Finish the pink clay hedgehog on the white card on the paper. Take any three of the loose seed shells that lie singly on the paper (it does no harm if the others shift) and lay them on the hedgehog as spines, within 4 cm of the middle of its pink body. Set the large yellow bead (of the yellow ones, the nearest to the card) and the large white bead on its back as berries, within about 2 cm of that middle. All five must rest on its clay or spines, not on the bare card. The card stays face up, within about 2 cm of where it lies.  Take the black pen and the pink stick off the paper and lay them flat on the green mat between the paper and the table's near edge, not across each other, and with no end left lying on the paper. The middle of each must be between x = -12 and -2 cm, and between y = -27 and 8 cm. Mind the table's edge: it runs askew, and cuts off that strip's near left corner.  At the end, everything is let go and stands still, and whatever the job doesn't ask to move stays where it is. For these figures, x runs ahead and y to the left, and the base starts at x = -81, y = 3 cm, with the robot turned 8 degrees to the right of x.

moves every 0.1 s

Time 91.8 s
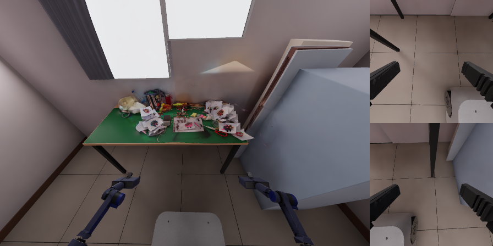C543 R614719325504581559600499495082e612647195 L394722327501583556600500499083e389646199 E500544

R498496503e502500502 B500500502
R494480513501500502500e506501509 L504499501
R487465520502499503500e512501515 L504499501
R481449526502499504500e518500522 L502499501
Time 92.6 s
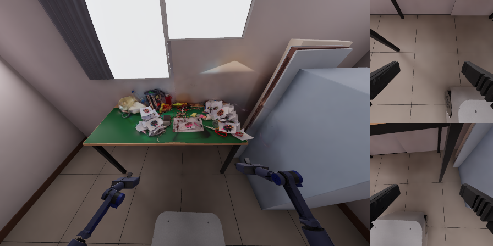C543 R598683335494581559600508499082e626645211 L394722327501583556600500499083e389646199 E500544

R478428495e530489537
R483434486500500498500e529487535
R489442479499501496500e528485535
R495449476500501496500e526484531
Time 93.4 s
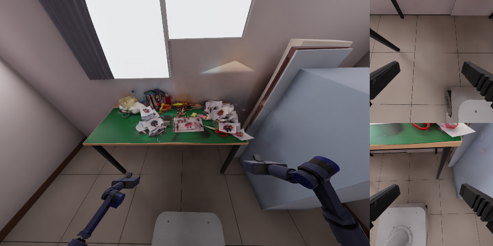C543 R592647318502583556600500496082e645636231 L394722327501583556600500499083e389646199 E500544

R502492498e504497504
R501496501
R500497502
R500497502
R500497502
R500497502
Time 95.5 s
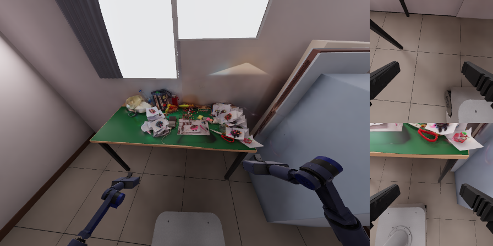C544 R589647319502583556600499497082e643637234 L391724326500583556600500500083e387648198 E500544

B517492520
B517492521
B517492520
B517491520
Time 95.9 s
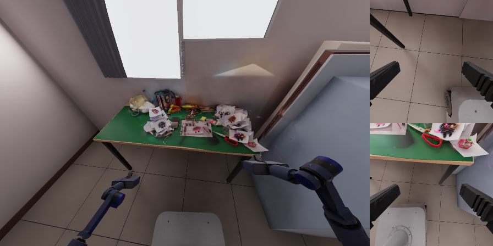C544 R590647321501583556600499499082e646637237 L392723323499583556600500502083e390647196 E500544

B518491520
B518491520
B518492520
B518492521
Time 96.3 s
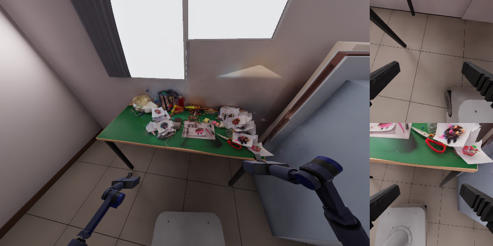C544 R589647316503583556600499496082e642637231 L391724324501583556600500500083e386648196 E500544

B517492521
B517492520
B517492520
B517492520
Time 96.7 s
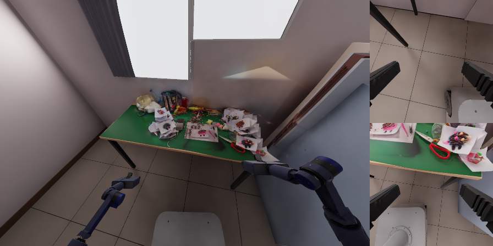C544 R589647318503583556600499495082e642637232 L392724328501583556600500499083e385648200 E500544

B517492520
B517492520
B517492520
B517492521
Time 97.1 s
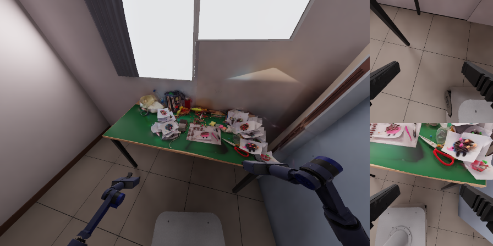C544 R588648314503583556600499496082e641638229 L390725324501583556600500499083e384649196 E500544

B517491520
B518491520
B518491521
B518492520
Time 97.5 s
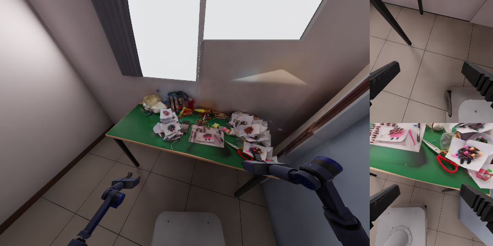C543 R590643320502583556600499497082e644633235 L392719327500583556600500500083e388643199 E500544

B517492520
B517492520
B517492520
B517492520
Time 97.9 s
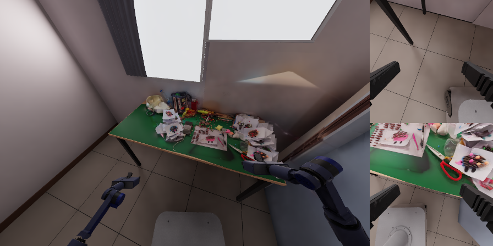C543 R593644320502583556600499497082e647634235 L395720327500583556600500500083e391645199 E500544

B517492520
B517491520
B517491520
B517491521
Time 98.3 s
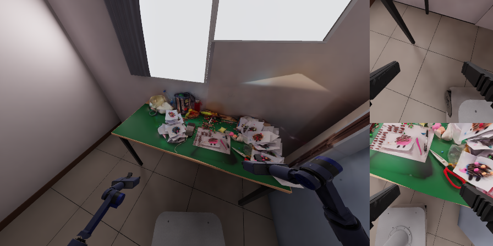C544 R589645321503583556600499496082e643634235 L391721329501583556600500499083e386645202 E500544

B518492521
B518492521
B517492520
B517492520
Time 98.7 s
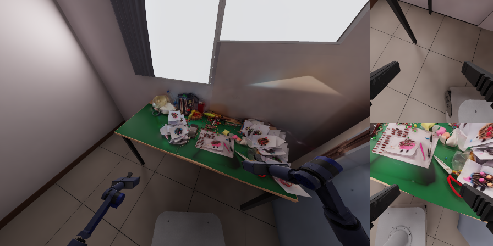C543 R592646321502583556600499498082e647636236 L394723326500583556600500501083e390647198 E500544

B517491520
B517491520
B517491520
B517492520
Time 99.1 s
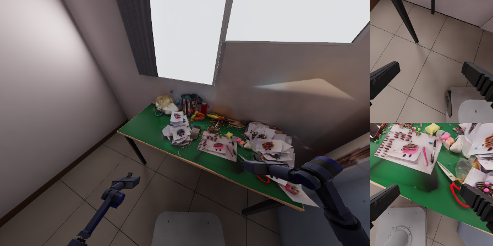C543 R591645318502583556600499497082e645634233 L393721324500583556600500500083e388645197 E500544

B517492520
B517492520
B517492520
B518492520
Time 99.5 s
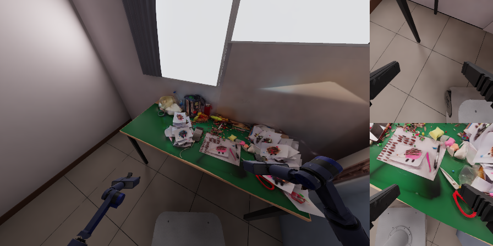C544 R589649315502583556600499497082e643638230 L391725322500583556600500500083e387649195 E500544

B518492521
B518492521
B518492521
B517492520
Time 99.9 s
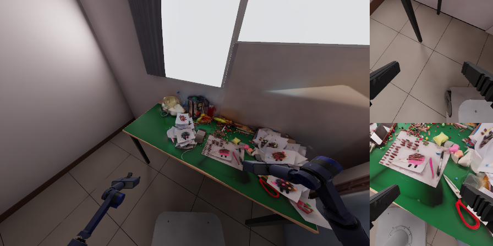C544 R588647320502583556600499497082e642637235 L390724328500583556600500500083e386648200 E500544

B517493520
B517493520
B518493520
B518493520
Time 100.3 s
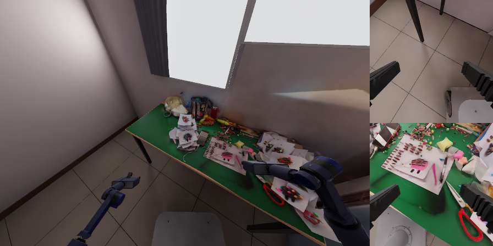C544 R589649317502583556600499497082e644639232 L392726324500583556600500500083e387650196 E500544

B518492520
B513494515
B508496509
B504499505
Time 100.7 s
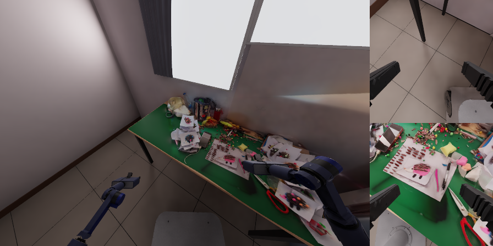C543 R589646317504583556600499494082e641636230 L392723329502583556600500498083e384647202 E500544

hold
hold
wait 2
R504501504500501500500e499501500
R512506515498504500500e492503504
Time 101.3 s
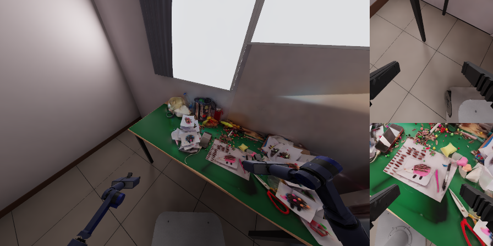C543 R591647318505583556600499493082e640637231 L392723329502583556600500497083e384647202 E500544

R522512527495508499500e483506511
R530518534492511499500e474508517
R534524535489513500500e468509521
R534530531486513501500e463507524
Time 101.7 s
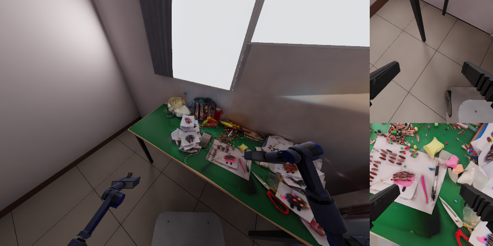C543 R604656331513590542597496477082e630639238 L392723329502583556600500497083e384647202 E500544

R529535524483511503500e461505526
R519539516481509506500e460503526
R508539508480507507500e460500525
R499537501481504508500e463498523
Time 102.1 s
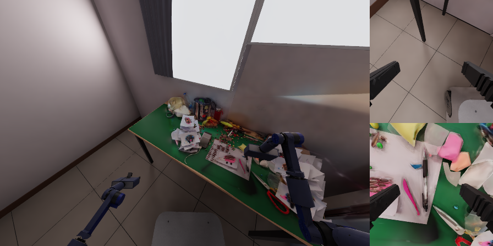C543 R612673336509599514594496467082e615641249 L392723329502583556600500497083e384647202 E500544

R492531497484502508500e469497518
R489523495488501507500e477497513
R492513496493500505500e486498508
R496505498497500502500e495499503
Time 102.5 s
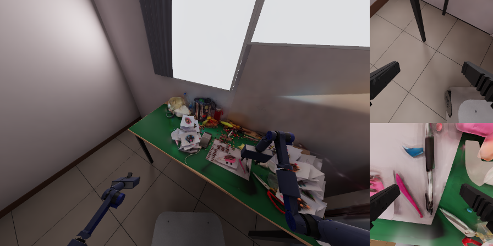C543 R609681335500600500594500467082e606640254 L392723329502583556600500497083e384647202 E500544

hold
hold
hold
hold
R500501501500500500460
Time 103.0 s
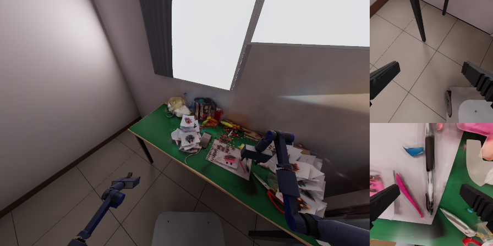C543 R609681335500600499594500466082e606640254 L392723329502583556600500497083e384647202 E500544

R500502502500500500460
R500503502500500500461
R500502502501500500478
R499502501501500500490
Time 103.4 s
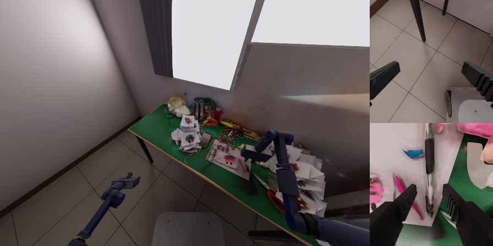C543 R609682335500600500594500466034e606640254 L392723329502583556600500497083e384647202 E500544

R499502501
R500503501
R500503501
R500503500
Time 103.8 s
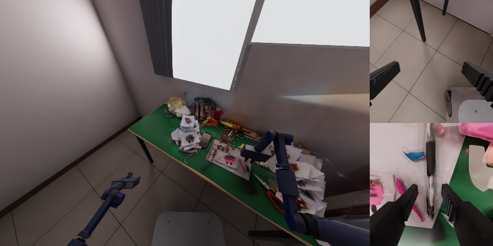C543 R609682336500600500594500466031e606640254 L392723329502583556600500497083e384647202 E500544

R500503500
R500504500
R500503500
R500503500
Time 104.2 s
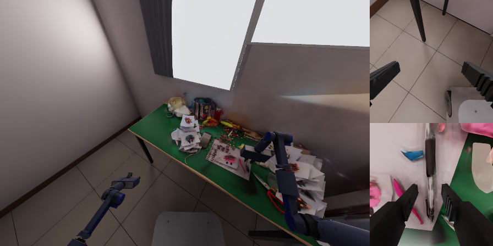C543 R609683336500600500594500466031e606640254 L392723329502583556600500497083e384647202 E500544

R500503500
R500504500
R500503500
R500503500
